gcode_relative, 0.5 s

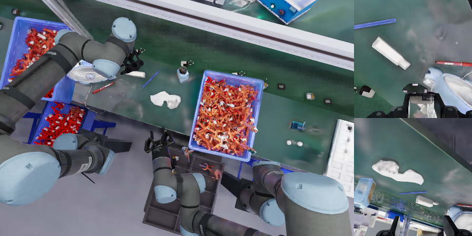R 186 109 170, 72 40 -57, -59 79 -20, 60. L 451 373 206, 0 34 -94, -80 57 21, 35. Camera 149 1 1008, 15 4 -99, 29 -96 0

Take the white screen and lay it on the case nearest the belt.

T2 G91 G1 X-90.5 Y-92.6 Z-28.9 A-21.9 B10.7 C-9.1 S0.0
